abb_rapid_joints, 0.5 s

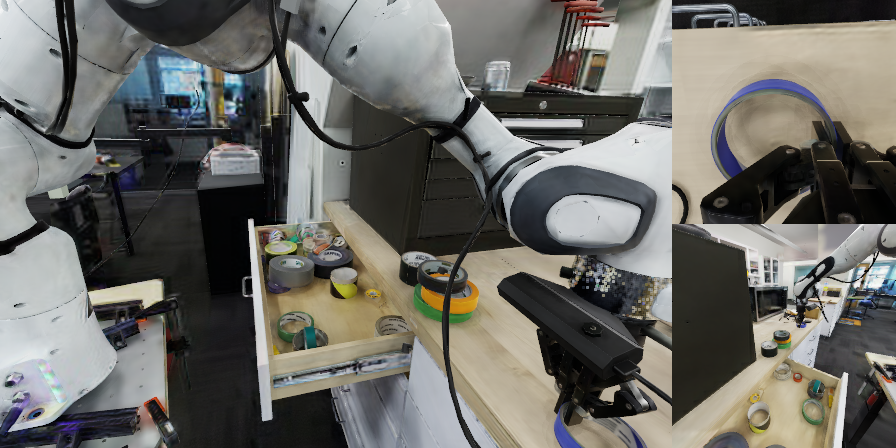R joints -30 46 -6 -83 6 129 -24, 591 -414 27, -1 1 -100, 26 97 0, 6. Camera 180 -539 388, 44 82 -36, 88 -47 2
MoveAbsJ [-30.1,45.5,-6.2,-83.0,6.2,128.8,-23.7], vmax, fine, tool0;
g_MoveTo 5.6;

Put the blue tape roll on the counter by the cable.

MoveAbsJ [-30.2,47.6,-6.1,-81.3,6.2,129.1,-23.6], vmax, fine, tool0;
g_MoveTo 3.0;
